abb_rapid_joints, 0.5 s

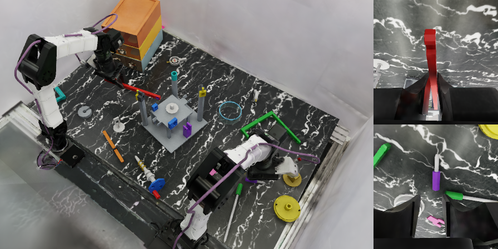R joints -7 102 70 -48 11 54, 335 -356 65, 14 -21 -97, -88 -47 -3, 39. L joints 4 102 73 -59 2 -100, 333 285 82, 5 -2 -100, 97 23 4, 10. Camera -167 -423 1105, 42 31 -85, 60 -80 1
T_ROB_R: MoveAbsJ [-7.3,102.2,70.5,-48.5,10.5,53.5], vmax, fine, tool0;
T_ROB_R: g_MoveTo 38.8;
T_ROB_L: MoveAbsJ [3.9,101.7,73.3,-59.2,1.5,-100.1], vmax, fine, tool0;
T_ROB_L: g_MoveTo 9.9;

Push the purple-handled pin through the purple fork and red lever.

T_ROB_R: MoveAbsJ [-7.4,102.6,72.2,-51.1,11.9,54.4], vmax, fine, tool0;
T_ROB_R: g_MoveTo 39.0;
T_ROB_L: MoveAbsJ [4.3,103.7,72.7,-58.7,0.0,-98.3], vmax, fine, tool0;
T_ROB_L: g_MoveTo 0.0;
